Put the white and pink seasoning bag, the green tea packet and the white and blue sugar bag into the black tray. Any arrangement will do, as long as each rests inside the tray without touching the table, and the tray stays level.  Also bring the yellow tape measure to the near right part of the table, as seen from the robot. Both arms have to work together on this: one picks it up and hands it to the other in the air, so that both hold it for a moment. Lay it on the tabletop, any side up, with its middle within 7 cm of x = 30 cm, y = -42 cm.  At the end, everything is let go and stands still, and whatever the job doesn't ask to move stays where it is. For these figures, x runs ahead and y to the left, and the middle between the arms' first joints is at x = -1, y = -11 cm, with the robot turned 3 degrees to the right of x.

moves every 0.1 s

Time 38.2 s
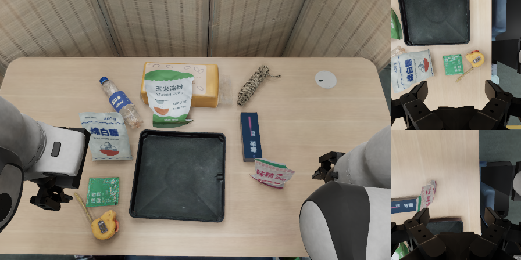C567 R564649273498600498490497401085e554561157 L439644286501600504492504400085e429562166

R497505506500501500481 L499505515494499500481
R495511512500503500481 L498511529488498501481
R490521522500506500483 L496520553478496501482
R485532529500508500500 L494530572470495501500
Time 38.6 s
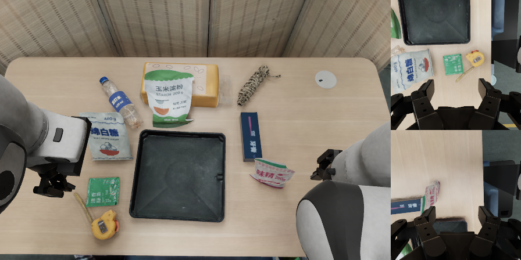C567 R563650276500600500487500401066e554560160 L439644291501600497493497400066e430559177

R480541536499509500500 L493537588464493502500
R477547540498510501500 L494543598461493502500
R476549542497511501500 L496544599461493501500
R482536531497508502500 L500535576471494500500
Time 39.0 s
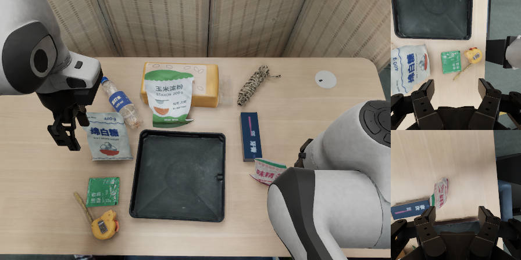C567 R558662286501600502479502402066e554556173 L436654314500593464498464407066e433557221

R482534533497509502500 L500529570473494500500
R487522524498507502500 L501516548481495500500
R489523527499506502500 L500515550481494500500
R491527530499505502500 L500519553481494500500
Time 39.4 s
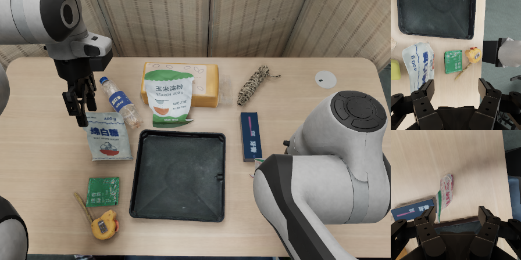C567 R555668292501600501474501403066e554554184 L435661328500585447501447415066e434569249

R493523524499504502500 L500519546484494500500
R497525523498503502500 L501535544489496500500
R500525523498503501500 L502548541493497499500
R502523521 L503545532496497499500
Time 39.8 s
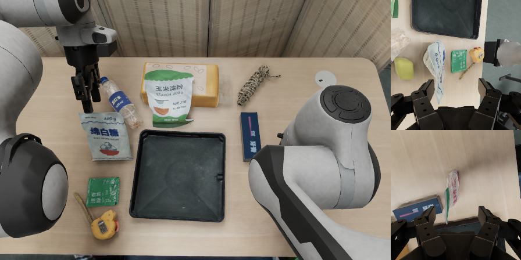C567 R554674299500600501472501404066e555554194 L434670340501578437503437422066e434587268

R503521519 L503538525497497499500
R503516514 L502522516498497499500
R502511509 L503508510498497499500
R501507506 L503500505499497499500
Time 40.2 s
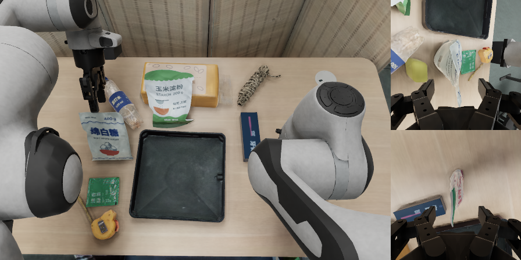C567 R555677302500600501471500404066e555554199 L433678345501577436503436423066e434597273

R501505505 L503497503499497499500
R501504504 L503498501499497499500
R501505503 L503500500498497499500
R501505503 L502502500498498499500
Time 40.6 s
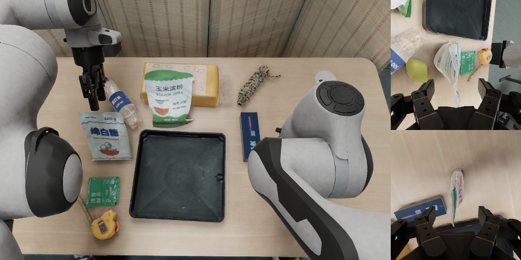C567 R555677302500600500470500405066e555554200 L434677345502577436504436423066e434597274

R501505503 L501503501
R501503502 L501504502
R501502502 L501503501
hold
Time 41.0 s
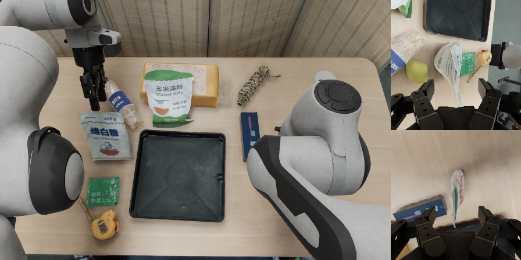C567 R555679303500600500470499405066e556554202 L434678346503576435504435424066e433599275

hold
R501498499 L500498500
R501498499 L500498500
R501499499
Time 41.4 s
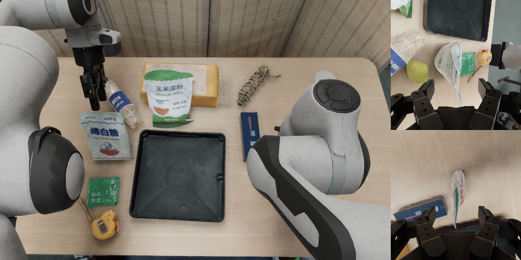C567 R555679303500600500470500405066e556554202 L434678346503576436504435424066e433599275

R501499498
R500499498
R500499498
R500499498
R500510498 L500508491
R500521498 L501517484
R500535498 L501527476
R500547498 L501533469
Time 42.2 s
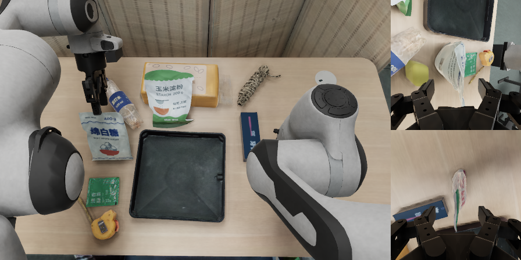C567 R555683303501600501470501405066e556555205 L434684344504576435504435424066e433598274

R499548498 L502528466
R499545498 L502522466
R500536499 L502514470
R500529499 L502510474
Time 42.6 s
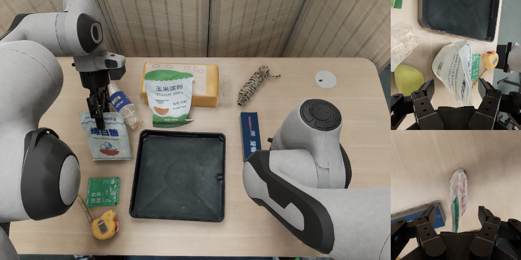C567 R555694303500600500470500405066e557556213 L434692338504575434505434425066e434595272

R501519499 L502504481
R501511499 L502500486
R501506499 L502497490
R501503499 L502497493
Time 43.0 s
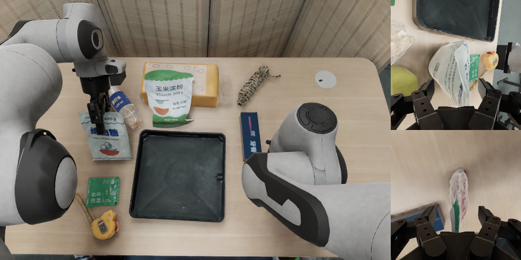C567 R555698303500600500470500405066e557557216 L434694334504575434505434425066e434592271

R501503499 L502497494
R501503499 L502497494
R501503499 L501498493
R501503499 L500499492
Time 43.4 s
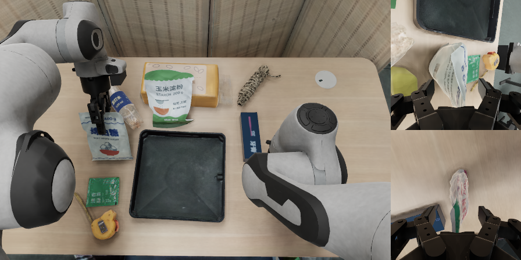C567 R555698303500600500470500405066e557558217 L435693334504577436505436424066e434590270

R500502499 L499500494
L499502496
L498502499
L498502501
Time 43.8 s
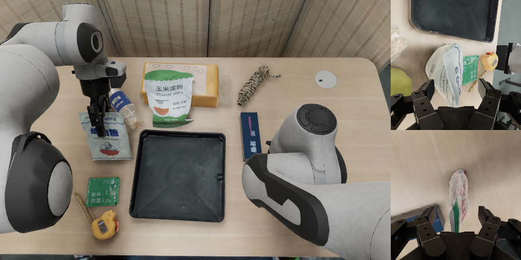C567 R555699303500600500470500405066e557558217 L435693332504576436505435424066e434588268

L499501502
L499501503
L499501503
L499501503
L499501503
L499501503
L499501503
L499501503
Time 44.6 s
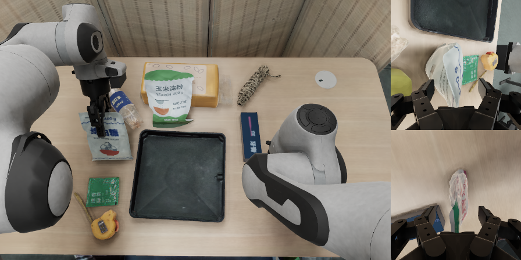C567 R555699303500600500470500405066e557558217 L435693332504576436504436424066e434588268

R500500500500500500460 L499501502500500500460
R500500500500500500460 L499501502500500500460
R500500500500500500460 L499502501500500500460
R500500500500500500460 L499502501500500500460
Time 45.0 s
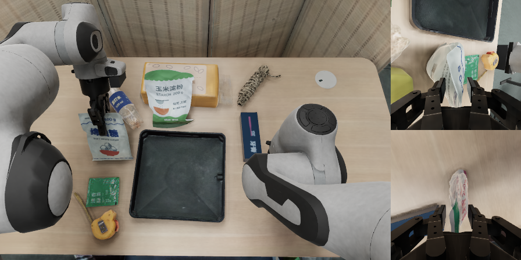C567 R555699303500600500470500405035e557558217 L435693333504577436504436423034e434588268

R500500500500500500465 L500502500500500500467
R500500500500500500478 L500502500500500500476
R500500500500499500485 L500503499499500500479
R500500500500499500485 L500503499499500500480
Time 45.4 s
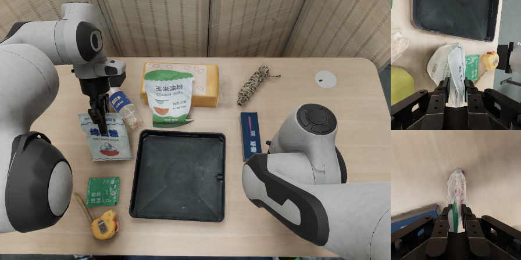C567 R555699303500600500470500405014e557558217 L435692333504577436504436423020e434588268

R500500500500500500486 L500502499499500500480
L500502499
L500502499
L500502499
L500502499
R500485500 L500496498
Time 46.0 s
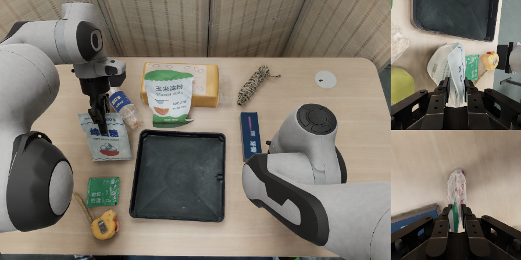C567 R555699303500600500470500405014e557558216 L435692333504577436504436423020e434589269

R500471500 L500489498
R497453501 L500478498
R494436501 L500467498
R487440503500489501490 L501456499
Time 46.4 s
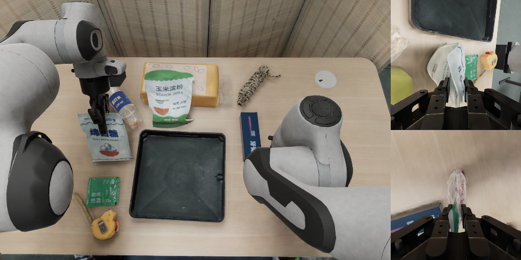C567 R555693303501600499470500405014e557556213 L435692333504576435504435424020e434589269

R480451503501479501490 L501447500
R471470504500468502490 L510445500
R465485505499462502490 L518445498502501501490
R461493508498458502490 L531456496502502501490
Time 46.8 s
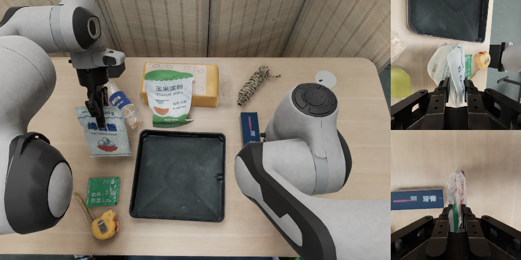C567 R550682305502600502495502400014e555555206 L436684334503576435503435424020e435588268

R460496511497456502490 L542466494502503501490
R459498514497456502490 L548475493501503501490
R459501516497456502490 L550480493
R459502517497456502490 L548482494501502501490
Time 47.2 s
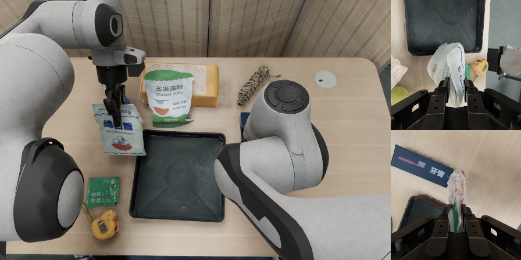C567 R537682307502600502544501410014e553555208 L450681334499576435499435424020e440587267

R459503517497455502490 L547483496501501500490
R460503518497455501490 L546484498501501500490
R460502518497455501490 L547486499501501500490
R461501518497455501490 L547487500
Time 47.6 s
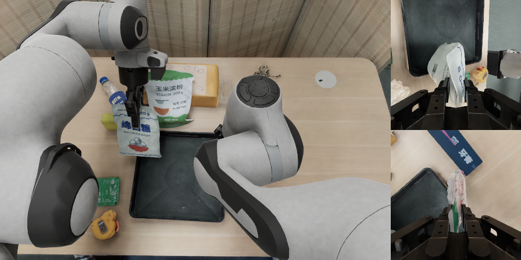C567 R526684311500600502579501439014e552557214 L462682333495576436496435424020e444588267

R461501518498456500490 L547487500500500499490
R465501517498460500490 L543486501
R468500516498463500490 L538485501500500499490
R474500513497470500490 L531483501
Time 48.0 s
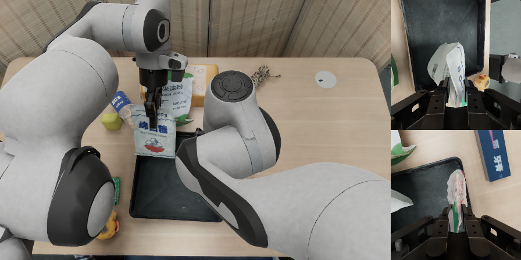C567 R516685314500600502597500474014e550559219 L474684333493576436493436424020e449591268

R479499512497475500490 L526482500
R487498509498484500490 L518480500
R492497507498490500490 L512479500500497499490
R495496505498494500490 L509478499500497499490
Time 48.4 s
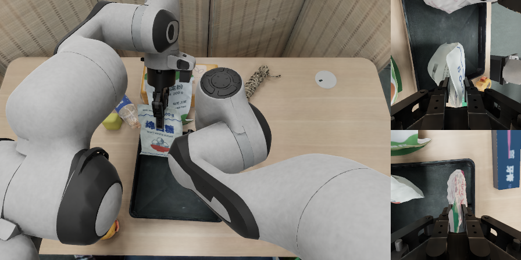C567 R512686316500600501599500488014e549560222 L477684333492577436492436424020e450593269

R496495504498496500490 L508478499500497499490
R496495504498496500490 L508479498500497499490
R496495504498496500490 L507479498500497499490
R496496504498497500490 L506481498
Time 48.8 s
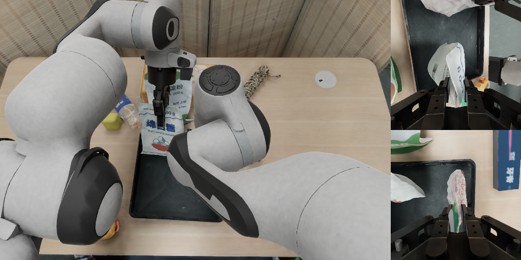C567 R512685316501600501600500491014e549560222 L478682334493576436493435424020e450593269

R497498503 L504485498
R499500502 L502490497
R500501500 L500494497
L499498497
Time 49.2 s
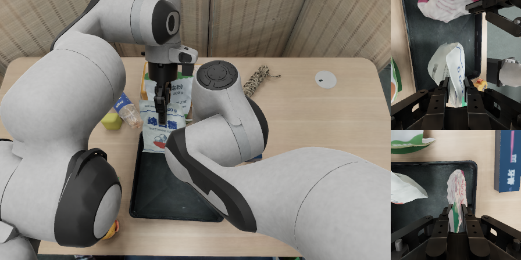C567 R511685317501600499600499492014e549560223 L480679334494577436494436423020e450592269

L498501497
L498502497
L498502497
L499501498
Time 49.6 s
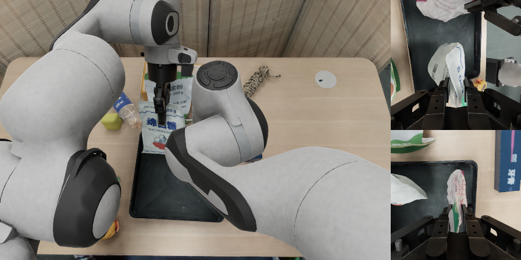C567 R511685317501600499600499492014e549560223 L479679333494576436494435424020e450592269

hold
hold
hold
hold
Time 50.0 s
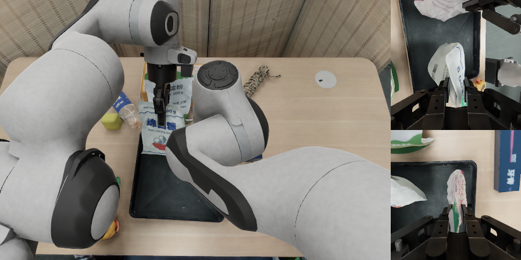C567 R511685317501600499600499492014e549560223 L479679333494576435494435424020e450591268

R499499499 L500502502
R499499499 L500502501
R500499499
hold
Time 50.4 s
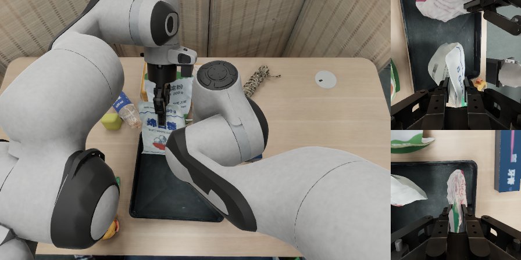C567 R511685317501600499600499492013e549561223 L479679333495577436494436424020e450591268

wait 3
R499510499 L500511501
R499522499 L499523501
R499530499 L499530501
R498536500 L499534500
